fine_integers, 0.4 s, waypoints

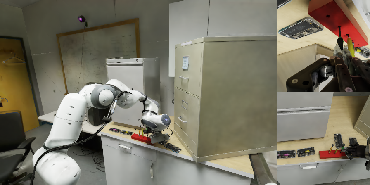R 688 -11 77, 42 65 -63, -84 55 1, 11. Camera -193 -564 669, 80 56 -23, 57 -82 -4
68835,-1127,7688,-10962,20380,5283,1060

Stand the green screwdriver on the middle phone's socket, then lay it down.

68911,-1145,11620,-10987,20151,5374,0
